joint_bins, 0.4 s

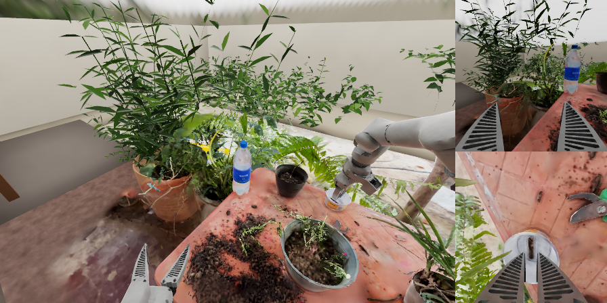R joints 42 -35 -141 -40 -96 38 -32, 646 -477 57, 23 -8 -97, -48 86 -19, 22. L joints 112 1 3 -121 3 -23 3, 358 209 136, 99 0 -14, 0 -100 0, 119. Base. Camera 50 24 685, 84 0 -54, 0 -100 0

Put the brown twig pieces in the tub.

143 122 125 112 128 134 131 48 128 128 128 128 128 128 128 253 128 128 128
